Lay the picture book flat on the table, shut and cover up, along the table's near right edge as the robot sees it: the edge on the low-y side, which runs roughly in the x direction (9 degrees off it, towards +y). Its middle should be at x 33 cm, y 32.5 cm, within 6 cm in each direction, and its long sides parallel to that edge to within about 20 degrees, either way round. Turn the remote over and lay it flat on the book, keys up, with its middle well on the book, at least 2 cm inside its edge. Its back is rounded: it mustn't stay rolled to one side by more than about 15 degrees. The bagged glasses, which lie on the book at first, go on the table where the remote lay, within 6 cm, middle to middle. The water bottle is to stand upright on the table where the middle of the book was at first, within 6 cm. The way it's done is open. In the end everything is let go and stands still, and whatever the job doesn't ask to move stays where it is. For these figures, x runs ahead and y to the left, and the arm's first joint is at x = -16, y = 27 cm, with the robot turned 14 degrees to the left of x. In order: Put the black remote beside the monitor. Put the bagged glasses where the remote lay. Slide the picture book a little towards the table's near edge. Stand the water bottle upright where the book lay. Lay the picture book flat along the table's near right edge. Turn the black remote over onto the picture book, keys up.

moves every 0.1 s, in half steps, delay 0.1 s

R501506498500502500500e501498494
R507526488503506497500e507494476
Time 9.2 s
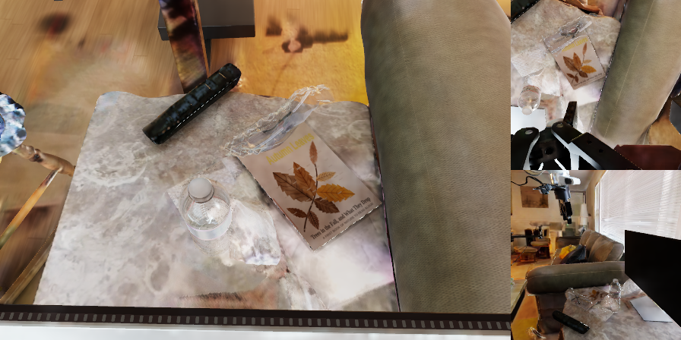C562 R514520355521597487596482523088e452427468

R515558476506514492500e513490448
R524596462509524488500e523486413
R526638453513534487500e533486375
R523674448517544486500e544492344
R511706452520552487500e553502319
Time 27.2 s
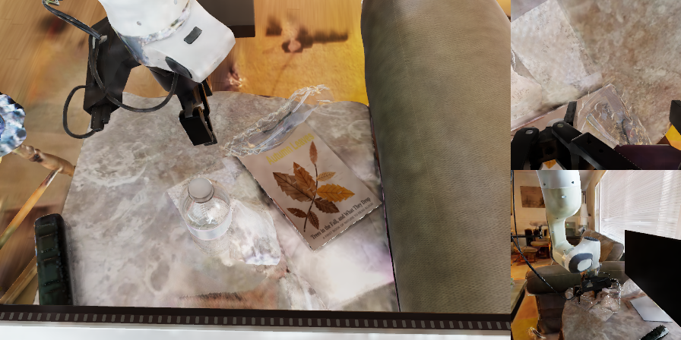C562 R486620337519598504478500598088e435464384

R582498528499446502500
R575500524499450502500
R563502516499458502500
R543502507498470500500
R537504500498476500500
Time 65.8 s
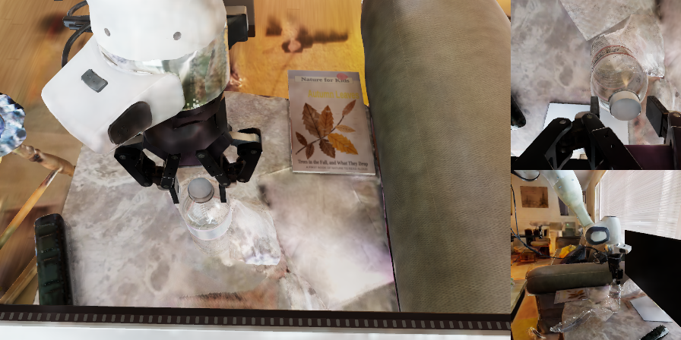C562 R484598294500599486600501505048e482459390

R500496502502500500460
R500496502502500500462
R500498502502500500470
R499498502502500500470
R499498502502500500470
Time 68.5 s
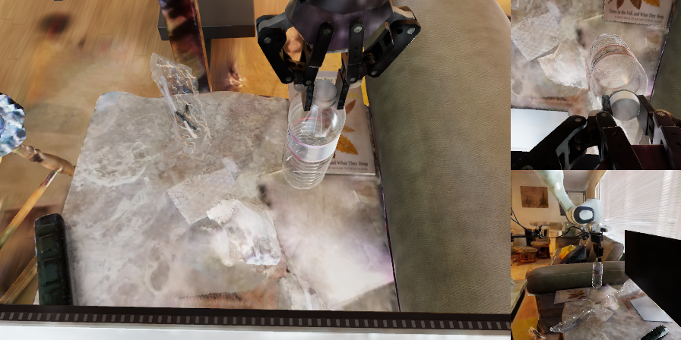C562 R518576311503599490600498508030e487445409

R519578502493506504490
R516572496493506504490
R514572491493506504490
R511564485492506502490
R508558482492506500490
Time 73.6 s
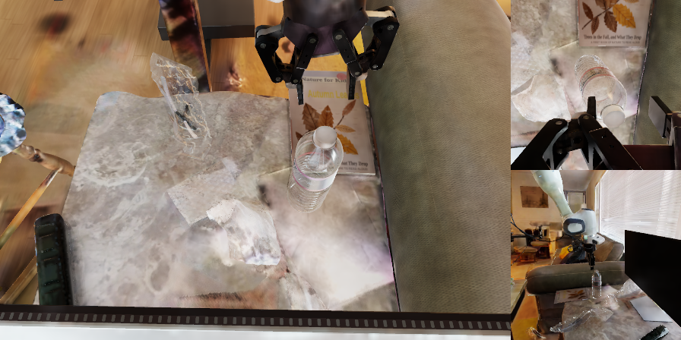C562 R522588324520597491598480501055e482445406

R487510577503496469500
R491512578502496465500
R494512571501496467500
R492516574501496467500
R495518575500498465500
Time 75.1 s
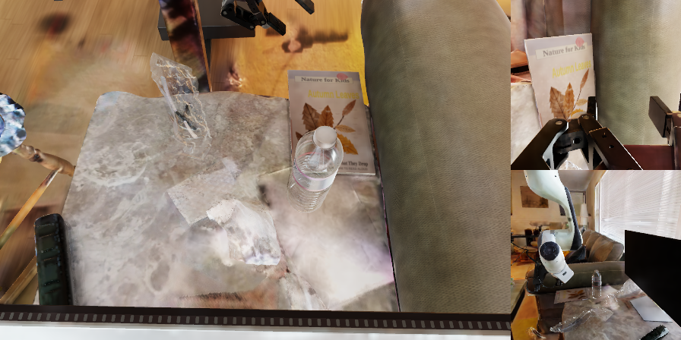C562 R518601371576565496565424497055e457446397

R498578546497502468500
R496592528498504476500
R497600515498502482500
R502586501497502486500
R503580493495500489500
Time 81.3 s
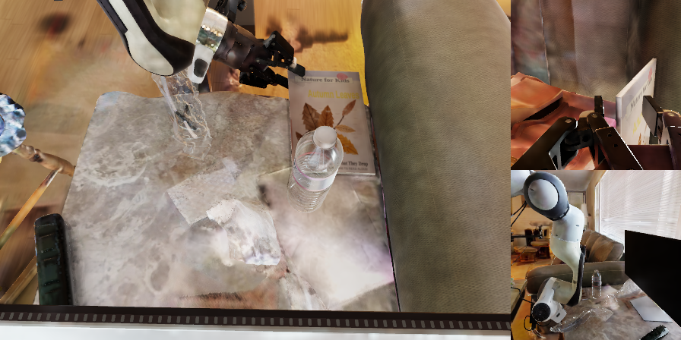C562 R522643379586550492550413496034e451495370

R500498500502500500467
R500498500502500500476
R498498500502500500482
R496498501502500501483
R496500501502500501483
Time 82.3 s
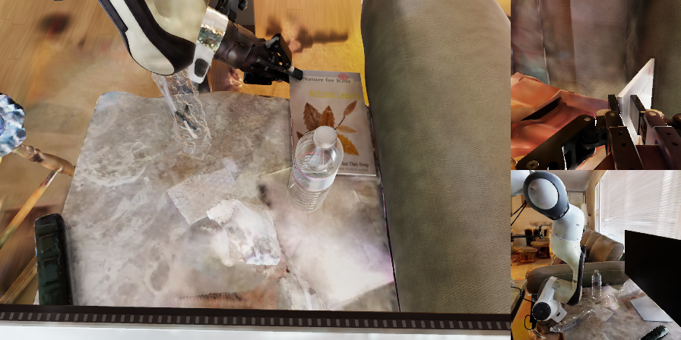C562 R523643378586550492550413495017e451493371

R503436503
R507404504
R509382504498500500484
R503362503498500500486
R493350506498502500489
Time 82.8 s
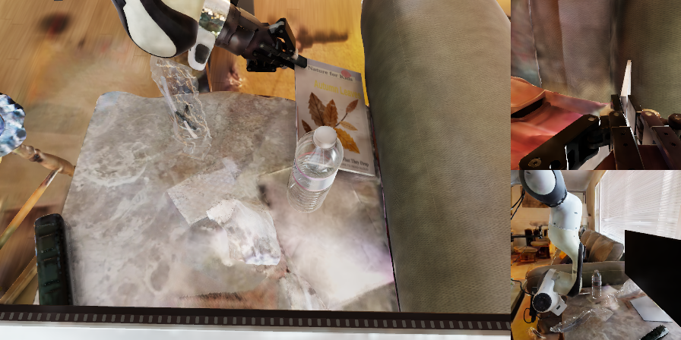C562 R525630379587550494550413496009e451480375

R473340508498504500492
R459332509496504499493
R437362512496504499493
R420396517495502497493
R408424519495500495493
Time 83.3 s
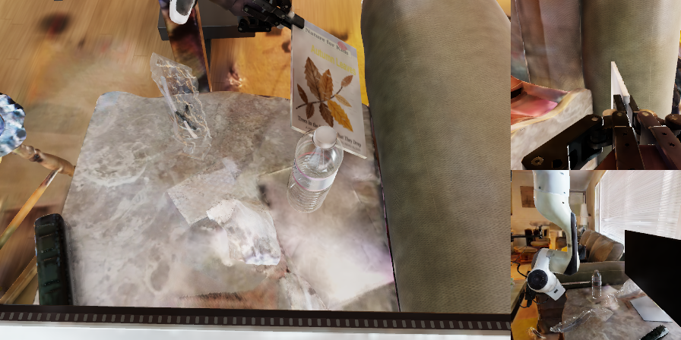C562 R519609379585552493552415494007e449459385

R430450516496500493493
R433462513496502491493
R435468511495500489493
R427470511495500489493
R442470505495500487493
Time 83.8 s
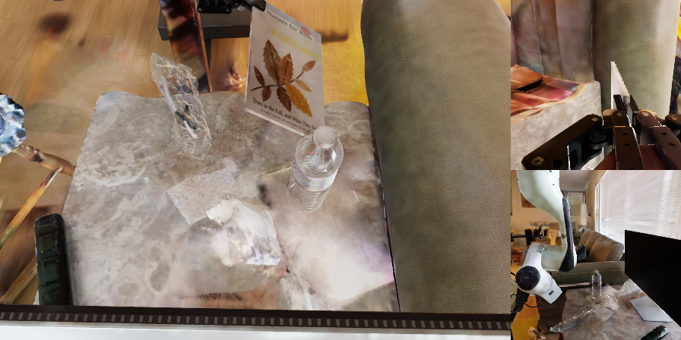C562 R502604382583555494555416494007e443451393

R438470498495502487493
R435470495495500487493
R426472492495500487494
R442472489495500487494
R440474481495500487494
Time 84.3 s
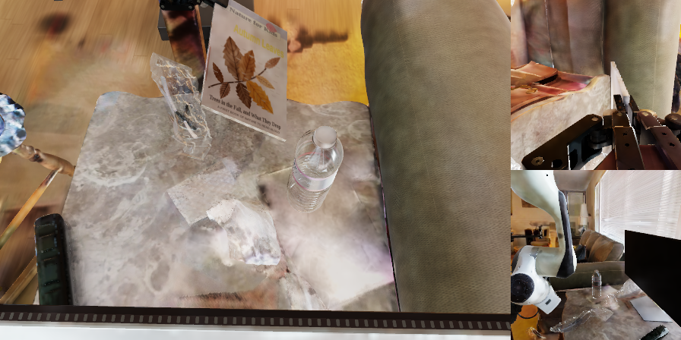C562 R485603383583555494555416494007e436449396

R437478476495498487494
R430480471495498487494
R445480474495500487494
R441482475495500487494
R437484476497498486494
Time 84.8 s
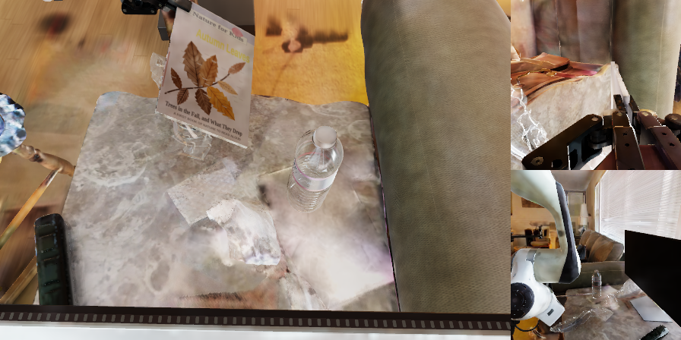C562 R471602379583555493555417495007e431449398

R428486474497496486494
R443488476497498486494
R439492477497498486494
R438494480496496484494
R427496478498496484494
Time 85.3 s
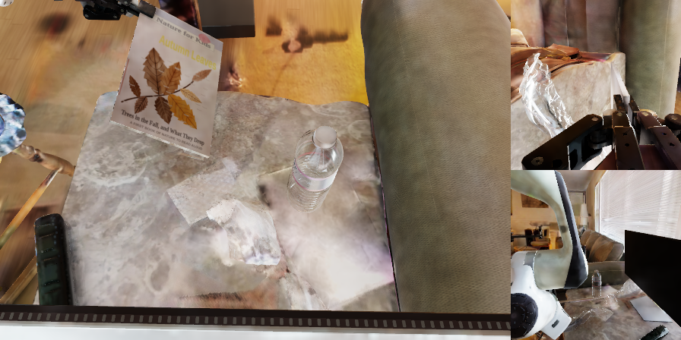C562 R457601374583556494556417495007e427450399

R442496481498496484494
R438498480498496484494
R434498480498496484494
R425498478499496486494
R439498483499496486494
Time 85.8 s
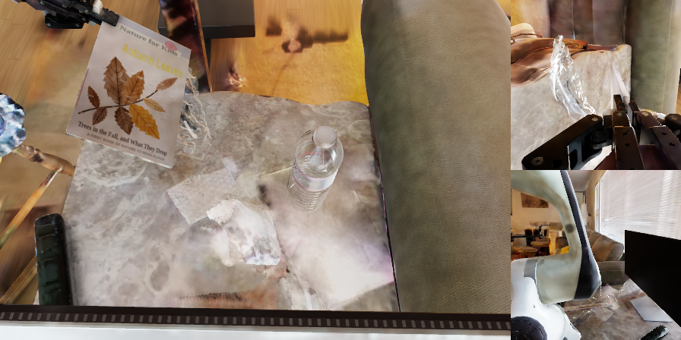C562 R442602369583556494555417496007e422453399

R437504484498496484494
R437512484498494484494
R428518482498494484494
R443518486498494484494
R459540491498494484494
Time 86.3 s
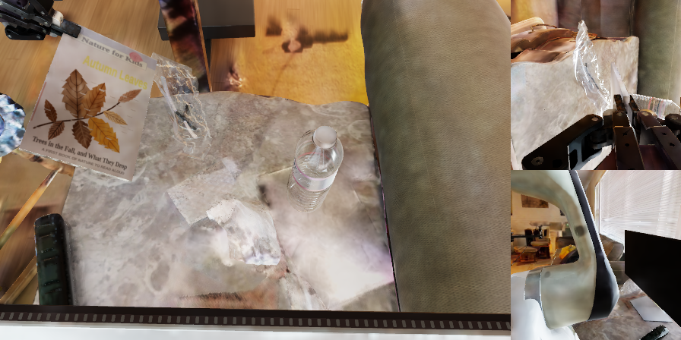C562 R429603364583556495556417496007e417458397

R472562494498494484494
R481578496498494484494
R489568498498494484494
R498564499496494484494
R501556498494496485494
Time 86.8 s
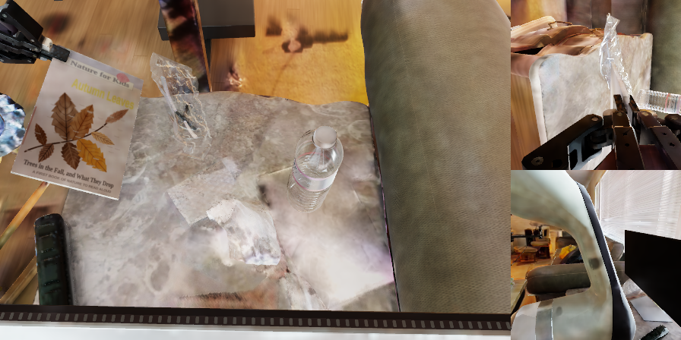C562 R422615362583556496555417494007e412470392

R503548497492496485494
R506542499492496485494
R506536499492496485494
R506530501491498486494
R506526501491498486494
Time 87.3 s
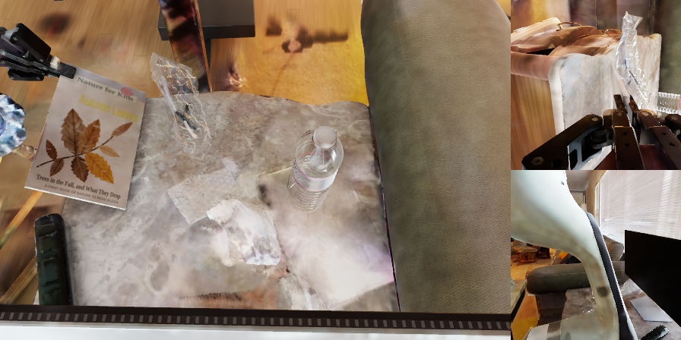C562 R422623361584555497555417494007e409477390

R509522502491498488494
R508520500491498488494
R509522502491498488494
R509520502491498488494
R509516504493498487493
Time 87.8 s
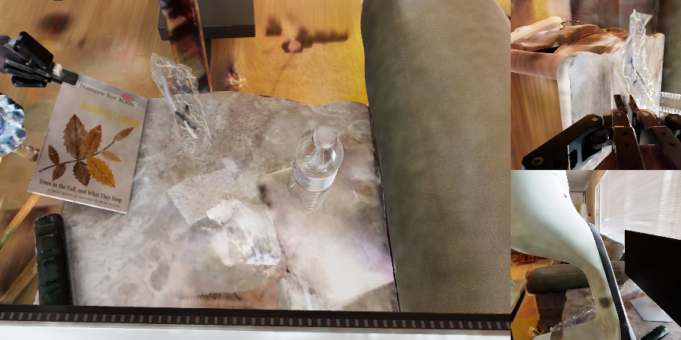C562 R421626361584554497554416495007e408480389

R511514504493498487493
R512510506493498489493
R512510506493498489493
R512510506493498489493
R510510506493498489493
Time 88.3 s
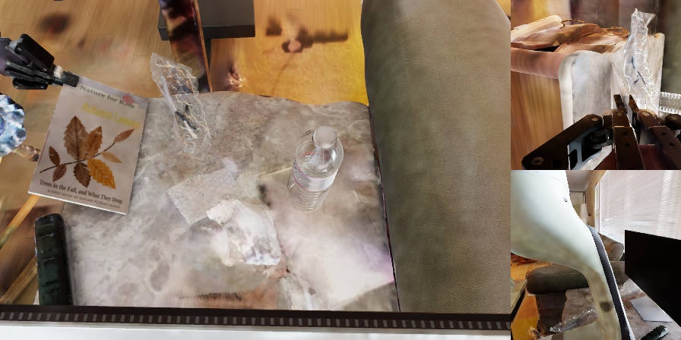C562 R422627360585553497553415496007e407482389

R508506506496498491494
R503502503497500495494
hold
R500496498
R500494498
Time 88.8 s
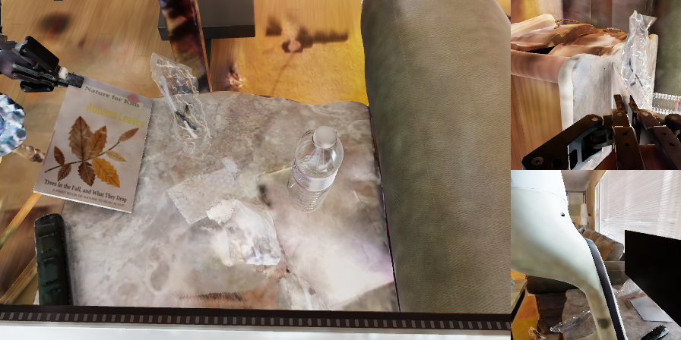C562 R423628361587549496549413498007e405485389

R500494498
R500494498
R500494500
R500494500
R500494500
R500494500
R500514500500500502528
R500534500500500502528
R499552502500500502527
R498562500500500502518
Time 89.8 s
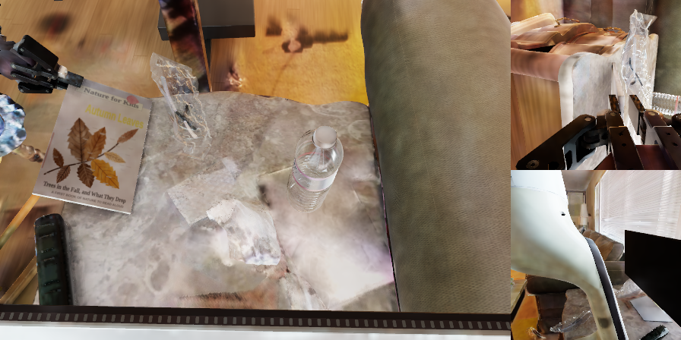C562 R422629361587550496550413498025e405486389

R498566500500500500509
R498556499
R495550497
R495544497
R495540495
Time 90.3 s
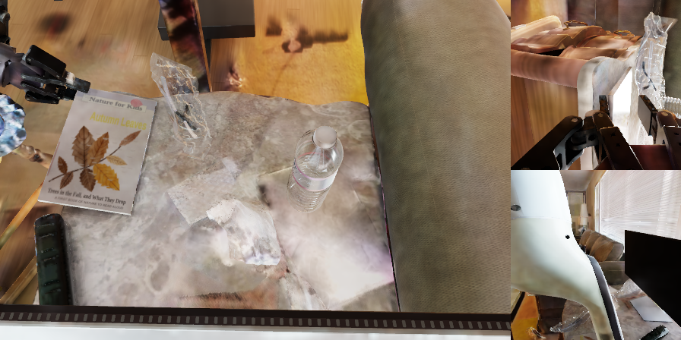C562 R423635362587550497550413498035e405492388

R495540495
R495540497
R495540497
R495536497
R495530497
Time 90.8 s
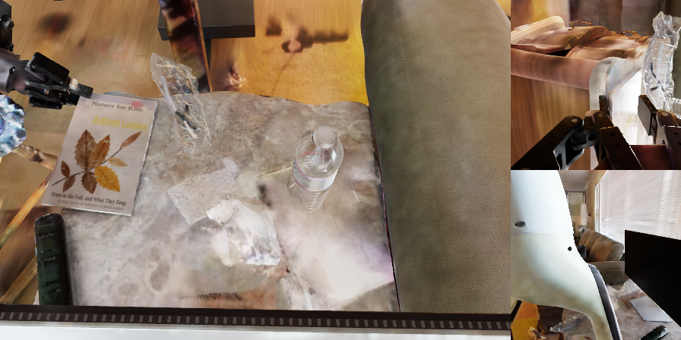C562 R422639362587550497550413498035e404495388

R495524497
R497520497
R497518497
R498516499
R498512499
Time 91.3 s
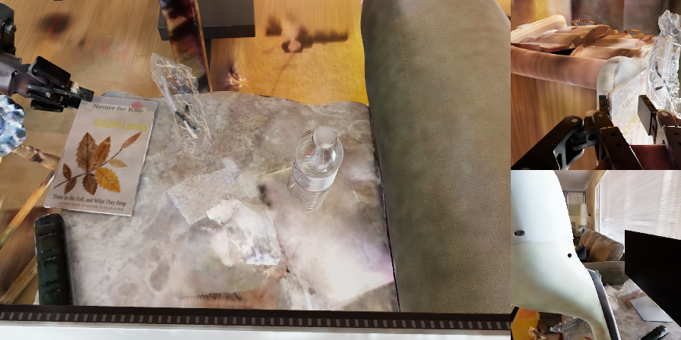C562 R422641361587550497550413498035e403497388

R500508498
hold
hold
hold
hold
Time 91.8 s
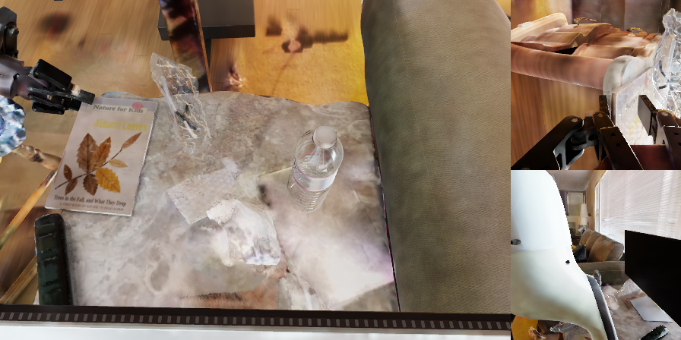C562 R422643361587549496549413498035e403499389

R473492500504502499540
R444484499505506497540
R444474488514516489538
R455466482524528480529
R474464477531534472520
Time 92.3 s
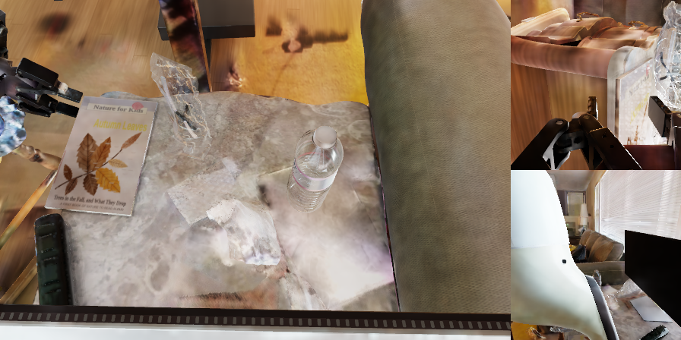C562 R416641359587549493549413495059e401499390

R489466472532538470512
R497466468534538470500
R500466465534538470500
R502464463534538468500
R500462463534538468500
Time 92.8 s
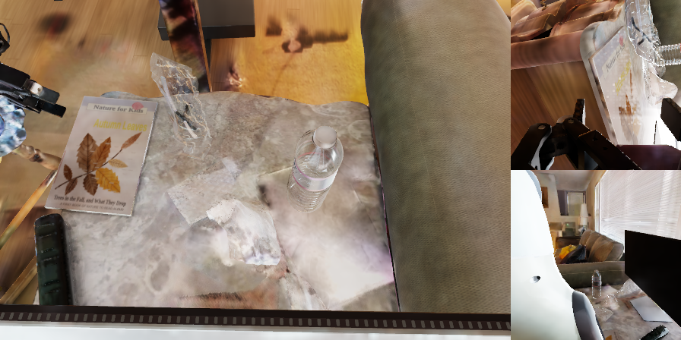C562 R413636353590537477529410467075e396502394

R500462463534540468500
R498462464534540468500
R500464463533540466500
R504464464533540466500
R508466463531540466500
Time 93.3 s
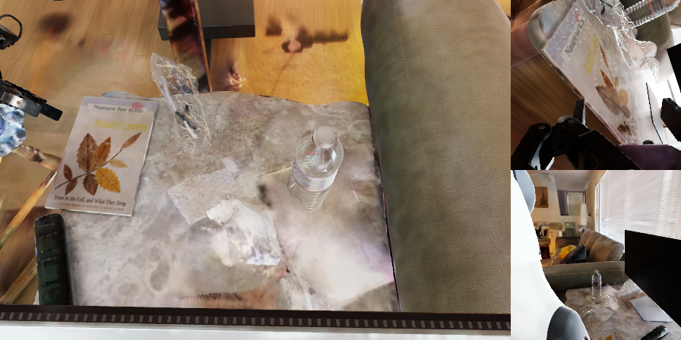C562 R412631345587529460504415447075e394502396

R510468463531540466500
R509470461533538466500
R509472461533538466500
R509474459534538468500
R509478459534540470500
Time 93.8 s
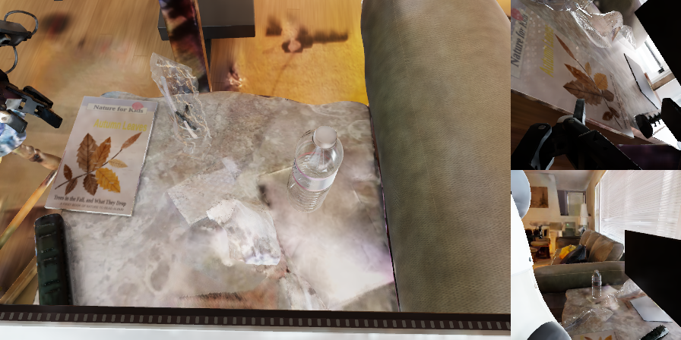C562 R413629337581522445477426437075e393502398

R509482459536540469500
R511482458536538469500
R511484458536538469500
R513486458536538471500
R513488460536538471500
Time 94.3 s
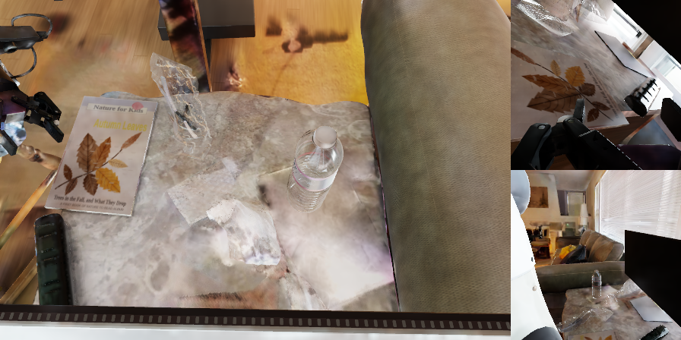C562 R413630327566520428446446435075e393501397

R513488460536538469500
R513488460536538469500
R513488460536538469500
R516490461534538470500
R516490461534536470500
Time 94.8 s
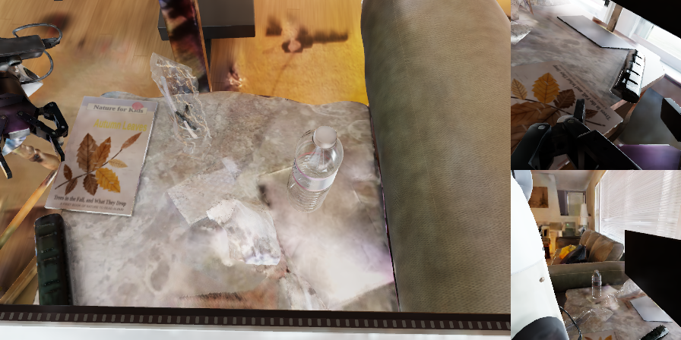C562 R415631317550525417423468445075e395498396

R517492465532534470500
R516492470531530472500
R515492474528526477500
R511490487521516483500
R512490491517512486500
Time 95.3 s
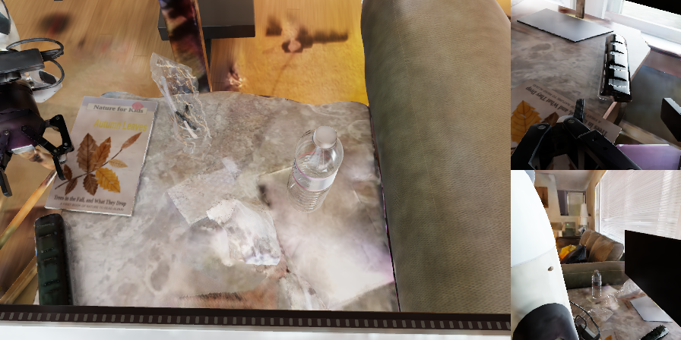C562 R416631310537531412411485457075e396496395

R511490493515510486500
R512492491515512486500
R514492489517512486500
R516492488518512488500
R516492490516508488500
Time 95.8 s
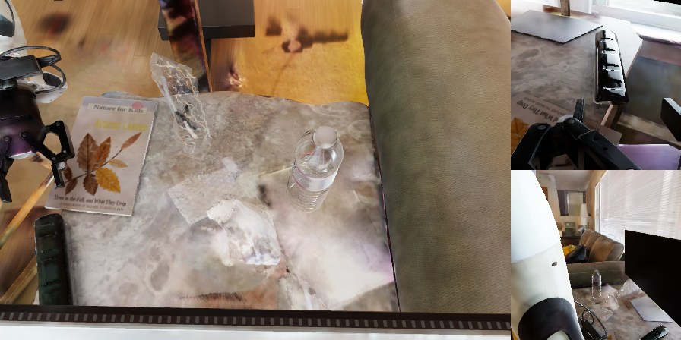C562 R415632307531534411407494465075e397495394

R515490494512504491500
R515490501509500494500
R511490504507500494500
R510490506507500496500
R510490506507500496500
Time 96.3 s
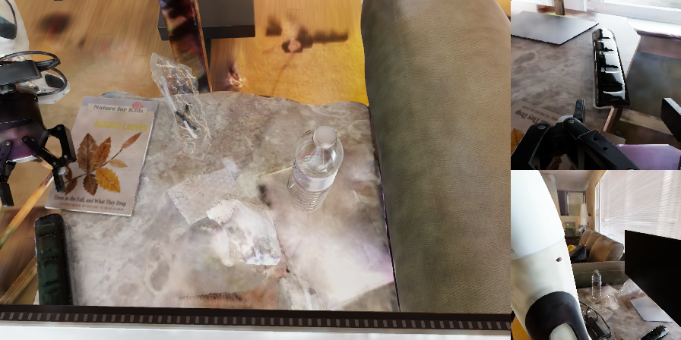C562 R416632305529536411405497468075e398494394

R510490506507498496500
R511490504505498497500
R509490502
R505494503
hold
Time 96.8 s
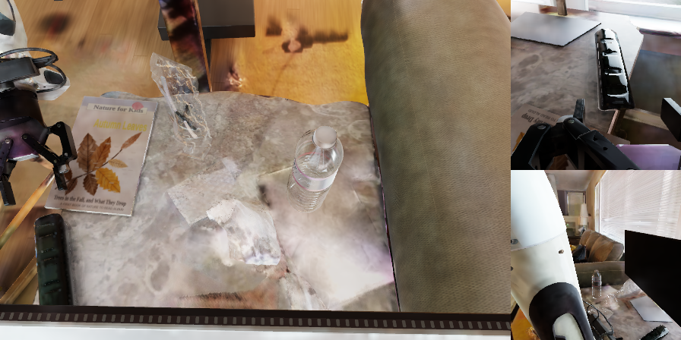C562 R418630305530538412405500467075e399492393

R497504505
R495506503
R496504501
hold
R501502496
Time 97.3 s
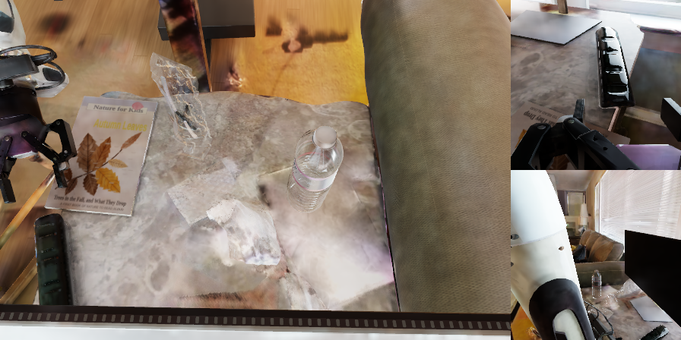C562 R417631306530539413406500467075e399492393

R501502496
R501502496
R501502496
hold
R505518478
R510530465
R514540456
R514538464
R510536465
